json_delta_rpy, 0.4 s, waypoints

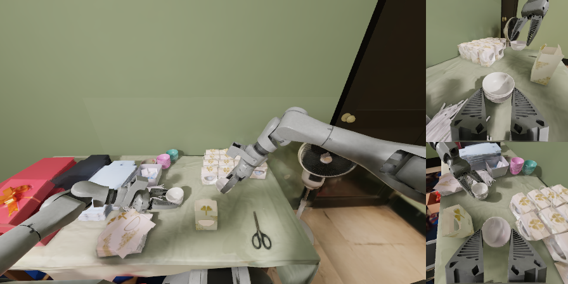R 382 -35 116, 17 47 -86, 94 -33 0, 79. L 370 219 32, 41 -76 -51, -88 -47 0, 80. Base. Camera -126 24 599, 89 0 -46, 0 -100 0

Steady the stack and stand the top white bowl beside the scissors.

{"right": {"position": {"x": 1.3, "y": -109.3, "z": -13.7}, "rotation": {"roll": -0.1, "pitch": 0.1, "yaw": -8.7}, "grip": 0.63}, "left": {"position": {"x": -0.1, "y": 0.0, "z": 0.1}, "rotation": {"roll": 0.0, "pitch": 0.1, "yaw": 0.0}, "grip": 0.64}, "base": {"forward": -0.2, "left": -0.2, "turn_left": 0.0}}
